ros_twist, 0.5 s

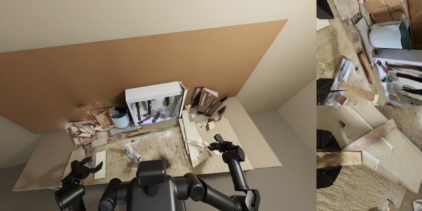R 325 -548 101, 38 27 -89, 58 -81 0, 32. L 263 442 233, 74 -33 -59, -39 -92 3, 108. Camera -57 -53 1244, 63 -3 -77, -8 -100 -3

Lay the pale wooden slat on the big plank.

right_twist: {linear: {x: 0.041, y: -0.091, z: -0.032}, angular: {x: 0.01, y: 0.00, z: -0.67}}
right_gripper: {position: 0.000}
left_twist: {linear: {x: 0.000, y: 0.000, z: 0.000}, angular: {x: 0.00, y: 0.00, z: 0.00}}
left_gripper: {position: 0.108}
